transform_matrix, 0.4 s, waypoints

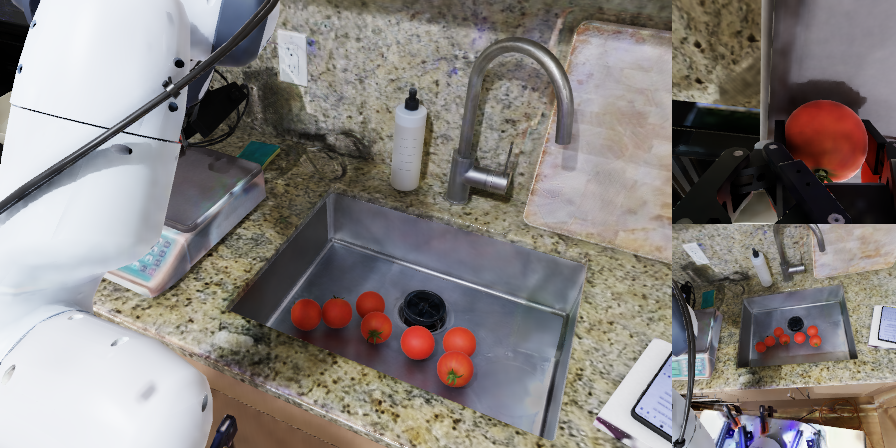R 535 485 261, 4 48 -88, -98 -14 -12, 55. Camera -92 -307 825, 66 41 -63, 53 -85 0
matrix: 0.176 -0.984 0.036 0.535 -0.868 -0.138 0.477 0.485 -0.464 -0.115 -0.878 0.261; gripper: 0.055

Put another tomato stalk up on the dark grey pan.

matrix: 0.169 -0.985 0.035 0.538 -0.869 -0.132 0.477 0.486 -0.465 -0.111 -0.878 0.260; gripper: 0.014
